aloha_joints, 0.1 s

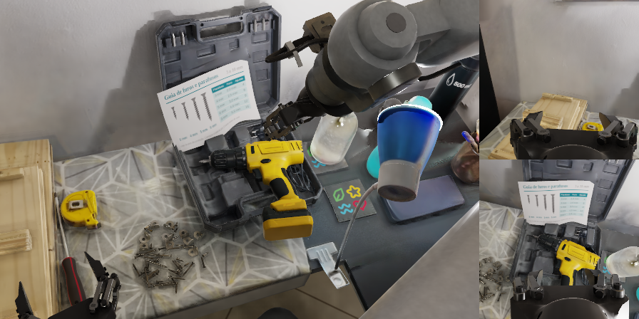R joints 18 28 -60 132 149 -9 87, 386 -208 239, 34 -10 -93, -14 -99 5, 69. L joints 98 -73 -33 -129 -12 19 2, 411 202 212, 94 -18 -30, -18 -98 2, 89. Camera 84 256 901, 37 -45 -81, -65 -75 11
[1.714, -1.280, -0.580, -2.245, -0.214, 0.325, 0.042, 1.00, 0.322, 0.487, -1.039, 2.297, 2.595, -0.156, 1.515, 0.77]

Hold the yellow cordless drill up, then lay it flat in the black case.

[1.714, -1.280, -0.580, -2.245, -0.214, 0.325, 0.042, 1.00, 0.300, 0.558, -1.114, 2.229, 2.589, -0.064, 1.529, 0.71]
